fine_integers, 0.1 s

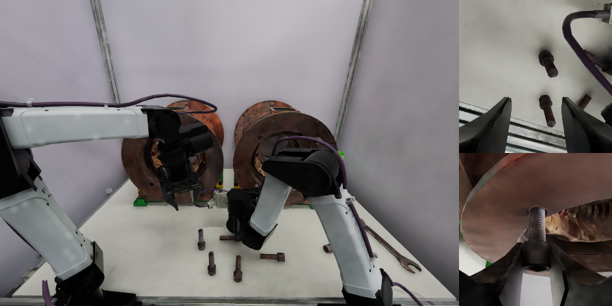R 361 -90 108, 99 -16 -2, 2 0 100, 21. L 189 126 175, 40 11 -91, 50 -86 11, 44. Camera -238 -42 500, 93 8 -37, 9 -100 0
36076,-9001,10770,12952,10991,10808,2142,18949,12622,17458,29565,8280,6625,4353

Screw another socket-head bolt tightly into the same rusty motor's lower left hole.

36646,-8924,10874,12808,11173,10717,0,18939,12645,17456,29575,8281,6626,4398
